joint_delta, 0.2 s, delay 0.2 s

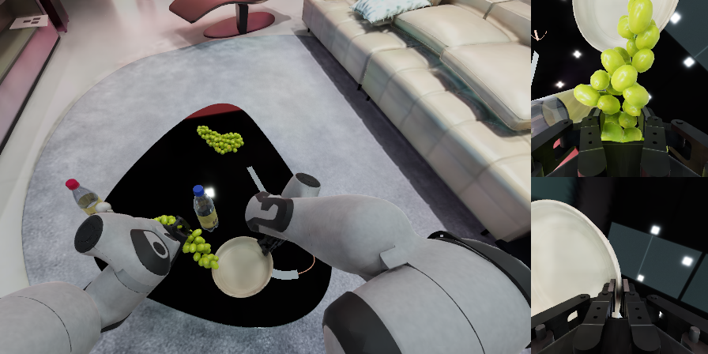R joints 10 29 -4 -118 37 138 -85, 553 -138 35, -10 35 -93, 27 -89 -37, 7. L joints -10 16 -2 -127 -43 160 118, 605 109 140, 30 -32 -90, -62 65 -44, 37. Camera 217 -43 865, 60 -16 -78, -26 -97 0

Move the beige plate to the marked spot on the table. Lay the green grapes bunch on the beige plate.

R502506495508486493500493 L498501503505505495494463
